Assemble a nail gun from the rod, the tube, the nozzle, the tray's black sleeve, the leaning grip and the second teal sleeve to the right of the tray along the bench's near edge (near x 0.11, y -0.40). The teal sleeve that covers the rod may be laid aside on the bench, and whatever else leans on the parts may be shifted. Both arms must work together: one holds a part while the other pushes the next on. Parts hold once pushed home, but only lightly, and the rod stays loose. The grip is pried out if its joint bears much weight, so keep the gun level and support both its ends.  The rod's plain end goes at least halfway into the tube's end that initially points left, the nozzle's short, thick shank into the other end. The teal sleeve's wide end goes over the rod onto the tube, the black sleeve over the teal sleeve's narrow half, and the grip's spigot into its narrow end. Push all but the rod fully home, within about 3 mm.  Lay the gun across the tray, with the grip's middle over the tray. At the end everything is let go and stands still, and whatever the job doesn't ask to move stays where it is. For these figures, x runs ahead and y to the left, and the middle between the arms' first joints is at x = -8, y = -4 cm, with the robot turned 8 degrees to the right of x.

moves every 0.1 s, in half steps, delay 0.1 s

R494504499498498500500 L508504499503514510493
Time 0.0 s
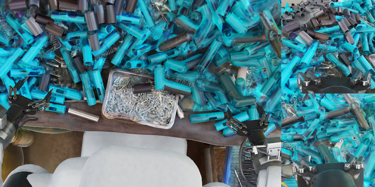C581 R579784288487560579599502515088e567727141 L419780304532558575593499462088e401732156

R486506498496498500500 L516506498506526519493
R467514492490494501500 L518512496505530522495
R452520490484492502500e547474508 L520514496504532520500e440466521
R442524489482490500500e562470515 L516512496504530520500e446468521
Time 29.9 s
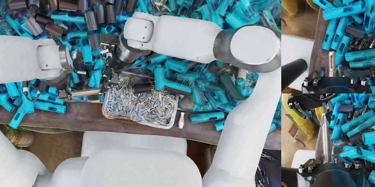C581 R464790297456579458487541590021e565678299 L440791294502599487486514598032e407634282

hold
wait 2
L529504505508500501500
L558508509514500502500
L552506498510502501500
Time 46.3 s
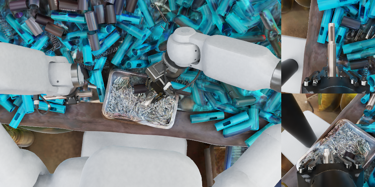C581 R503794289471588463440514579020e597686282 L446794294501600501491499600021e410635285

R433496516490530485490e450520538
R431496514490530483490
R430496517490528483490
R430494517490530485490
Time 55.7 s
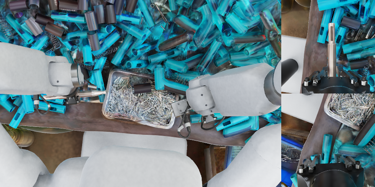C581 R554796278519598494469512595034e574639277 L446794294501600501491499600021e410635284

R534512478505494491500
R531512474505494491500
R523510477503496494500
R520508479e475504513
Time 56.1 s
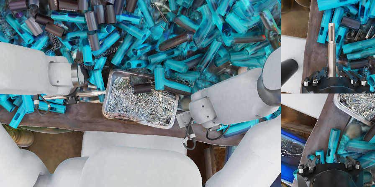C581 R560799274524597499466509594034e570639279 L446794294501600501491499600021e410635284

R516506486501498496500e469500514
R517504488501498496500
R512504486500498496500
R513504490
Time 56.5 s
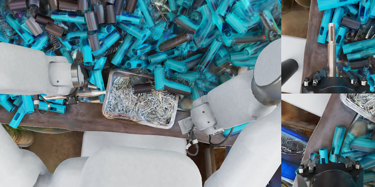C581 R562800272526596501465509593034e566640281 L446794294501600501491499600021e410635284

R511504491502498498500
R511504491e481504510
R509502489e479500509
R507500495
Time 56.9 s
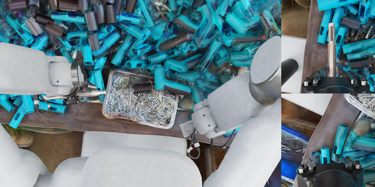C581 R564801271527596502464508593034e565641283 L446794294501600501491499600021e410635284

R504500498
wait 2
R508518499500498498500
R512534499
R514536498
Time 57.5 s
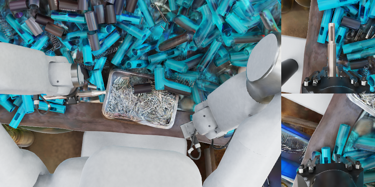C581 R565803270528596502464508593034e564643285 L446794294501600501491499600021e410635284

R508520501
R508516501
R506518501
R508518499
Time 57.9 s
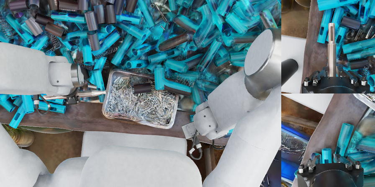C581 R567808270528596502463509593034e565649288 L446794294501600501491499600021e410635284

R506514501
R506512501
R504510501
R504510501
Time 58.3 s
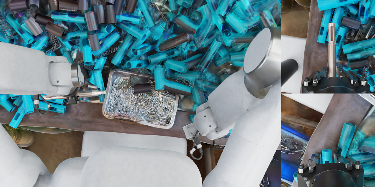C581 R568811270528596502463509593034e566652290 L446794294501600501491499600021e410635284

R504510501
R504510501
R504506501500500500466
R502502502500500500466
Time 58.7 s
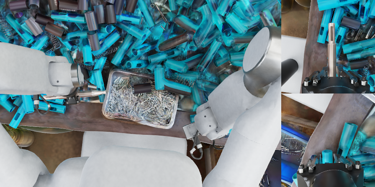C581 R568813270528596502463509593031e566654291 L446794294501600501491499600021e410635284

R502500500500500500474e492500503
R502500500500500500474
R502500502500500500474
hold
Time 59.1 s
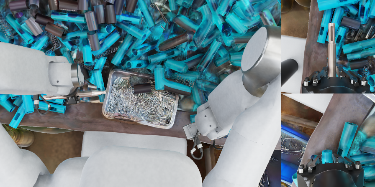C581 R568813270528596502463509593027e565653290 L446794294501600501491499600021e410635285

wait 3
R502470502 L504498503500490504490
R500440502 L509496507503476506490
R500438502 L513496506502478502490
R493446509500484502490 L513494504502476504490
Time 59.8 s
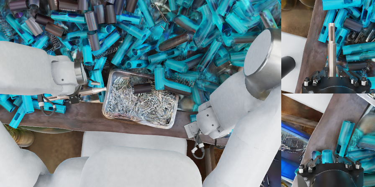C581 R568806271528596502463509593027e564646286 L447793295498600502480497598021e412635285

R484444516499470504490 L513492508505466505490e527494505
R482456520499466506490e510448452 L517492510505466505490e533492506
R483472522499466506490e533468460 L516490512505466505490
R477480523499466508490 L516490514505466505490
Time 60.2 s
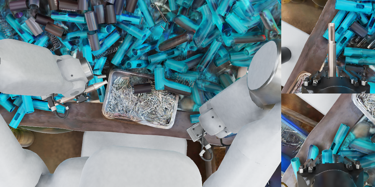C581 R565797274523597506444508582027e562634278 L449792296493600504457494590021e416634286

R477480525499464508490 L516492512505466505490
R483480522499464506490e524480467 L516492512505466505490
R483480524501466506490e544484462 L518492512505466505490
R475482525501466508490 L518492514505464505490e503510510
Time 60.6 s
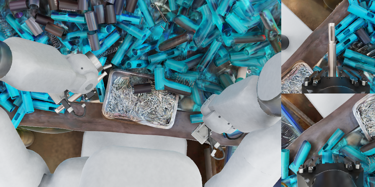C581 R560793279515598510423505564027e565629272 L452790298488599504434489575021e421633287

R477482523499464508490 L518490514505464505490e492516513
R481484523499464506490e529490470 L519492510504464503490
R483484524501466506490e543496471 L520492512504466503490
R476486521499466508490 L516492512505466505490e500516514
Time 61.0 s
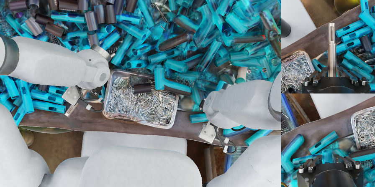C581 R555790282507599511409501541027e568627267 L455788300482598503417484553021e422635289

R478488521499464506490 L516492516507464507490e488524518
R480490519500464504490e520500485 L521494509504464503490
R480490517500464504490e531504486 L521492509504466503490
R476492515499464506490 L518492512505464505490e496522517
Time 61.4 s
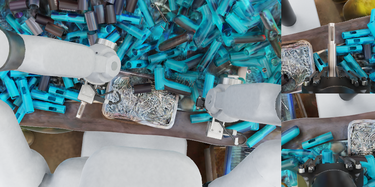C581 R550788285499599511401498514027e571626264 L457786302477597500407478528021e423638291

R476494515499464504490 L518492514505464505490e484530520
R477496513499464504490 L521494509502464504490
R475498511499464504490e514508500 L519492510504464503490
R477500509498464502490e518510502 L516494512505464505490e492526517
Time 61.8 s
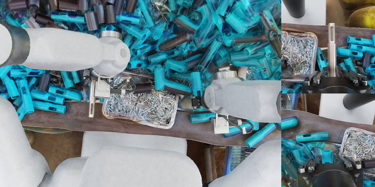C581 R545787287493599507401494487027e572626264 L460784303473596496404473501021e423641294

R475500507499464504490 L513496510503464506490e483536522
R474500505499464504490 L517502504500462502490
R476502505500464504490 L513502504499462504490
R474502505499462504490 L508504503497464506490
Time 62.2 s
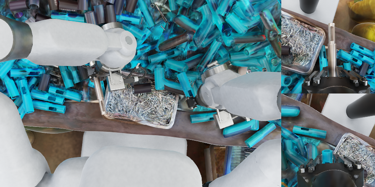C581 R540787288489599504409491461027e574628265 L462783304471595490408469475021e422646297

R474502503498464502490 L508508503497464504490e484540520
R475502507500464502490e505512511 L506508501497464504490e474544519
R474502503499462504490e509514511 L508510497494462503490
R472500505499464504490 L508510499494462503490
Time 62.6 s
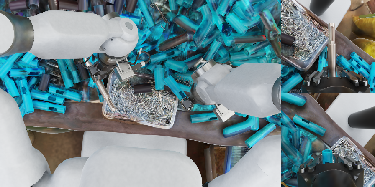C581 R535787288486599499423488437027e573629268 L463784304471593480420464452021e421652300

R476502505498464502490 L504510501497462504490
R474502505498462502490e502514516 L502510500497462504490
R476502505499464504490e508518515 L502510498495462505490
R472502505499464506490 L502510500495462505490
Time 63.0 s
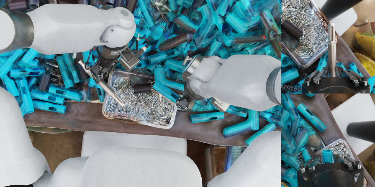C581 R530788288485599493444486418027e571632271 L464786304475592469437461433021e419656302

R474502505499464504490 L502510500495462505490
R474500505498468502490 L500508500495466505490
R477500507500474502490e506518513 L500508500497472504490
R481502506500478502490e517520510 L502506500497476504490
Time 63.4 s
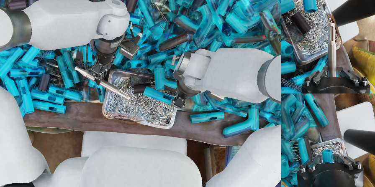C581 R525788288486598487466483407027e569634274 L464788303481590460457456421021e417660303

R486502504500488502490 L502504498498486502490e510492499
R489500505 L500504500498488500490e514488498
R488498503 L498502500498488502490
R489500505e513512504 L498504502498486502490
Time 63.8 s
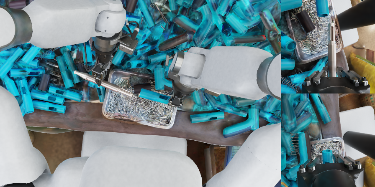C581 R522788289486598486474483405027e571636276 L465788303485589457467454418021e418660303

R489500505e517514504 L502504500498484502490
R487500506500498502490 L500504500498484502490e508494499
R491500505 L500502500498490500490e512490499
R496500502 L497500504
